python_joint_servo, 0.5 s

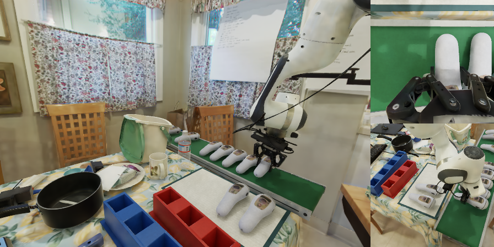R joints -9 36 -21 -130 59 166 32, 414 -312 71, 12 -5 -99, 91 -39 13, 50. Camera 456 521 471, 39 -88 -27, -91 -41 4
arm.servo_j([-0.155, 0.624, -0.366, -2.278, 1.037, 2.895, 0.559])
arm.gripper.move(0.050)

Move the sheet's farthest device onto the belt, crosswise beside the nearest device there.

arm.servo_j([-0.189, 0.665, -0.323, -2.247, 1.063, 2.917, 0.556])
arm.gripper.move(0.010)
